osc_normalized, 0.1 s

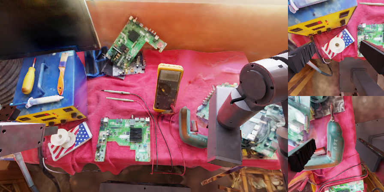R 381 -202 87, -5 -17 -98, -98 21 1, 69. L 367 277 182, 31 0 -95, 0 -100 0, 75. Camera 294 -10 529, 46 4 -89, 4 -100 -2

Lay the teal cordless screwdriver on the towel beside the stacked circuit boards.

[0.006, -0.002, 0.053, -0.002, -0.004, -0.002, -0.40, 0.000, 0.000, 0.000, 0.000, 0.000, 0.000, -0.56]
